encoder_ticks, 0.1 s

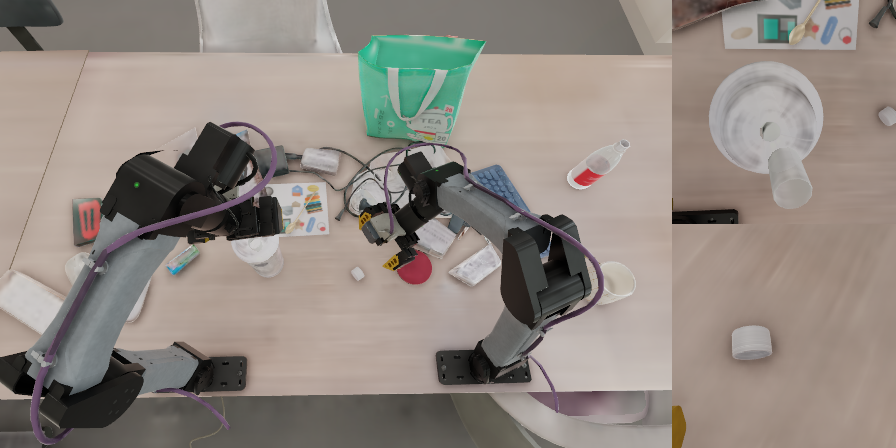R joints 22 109 74 -59 -45 -100, 261 -81 82, -30 64 -71, 88 47 5, 92. L joints -31 85 103 -92 -1 -35, 238 170 276, 24 -11 -96, 6 -99 13, 92. Camera 4 21 850, 37 -2 -93, -3 -100 1
2293,3284,2886,1379,1537,915,92,1699,3018,3214,999,2035,1652,92

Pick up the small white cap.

2291,3293,2858,1345,1548,873,93,1699,3018,3214,1000,2035,1652,93
